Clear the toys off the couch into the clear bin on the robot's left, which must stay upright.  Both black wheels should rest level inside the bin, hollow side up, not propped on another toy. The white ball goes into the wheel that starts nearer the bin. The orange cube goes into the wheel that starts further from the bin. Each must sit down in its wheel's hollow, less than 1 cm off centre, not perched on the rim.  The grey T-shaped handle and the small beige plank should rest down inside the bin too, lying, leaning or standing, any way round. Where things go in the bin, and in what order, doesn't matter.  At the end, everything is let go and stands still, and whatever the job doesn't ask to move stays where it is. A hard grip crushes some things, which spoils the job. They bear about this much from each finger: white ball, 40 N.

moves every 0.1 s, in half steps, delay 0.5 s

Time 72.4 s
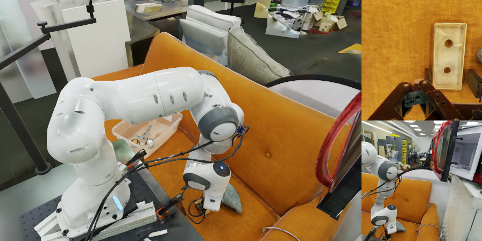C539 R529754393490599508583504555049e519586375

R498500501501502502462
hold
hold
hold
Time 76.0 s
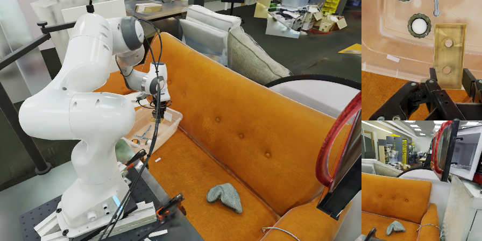C539 R468714510500600494536506593038e442569432

R487558543506496500490
R483532533506496500490
R480516523506496500490
R477504517504496499490
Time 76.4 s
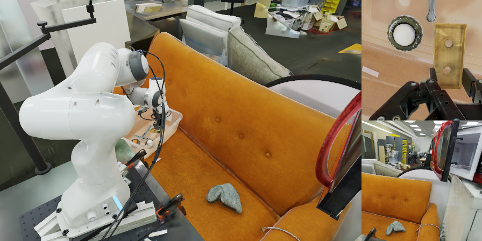C539 R468742513502600492531507595038e444598431

R479496518
R479492521
R479492521
R479492521
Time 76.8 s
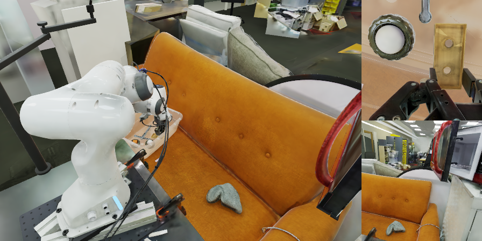C539 R469748514502600493531506595038e446609428

R480492520
R480494517
R488498510
R497500505
hold
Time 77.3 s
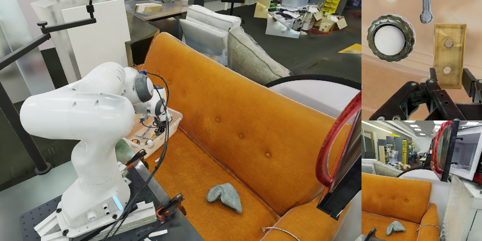C539 R468748514502600493531506595038e446610428

R506502500
R503502500
hold
hold
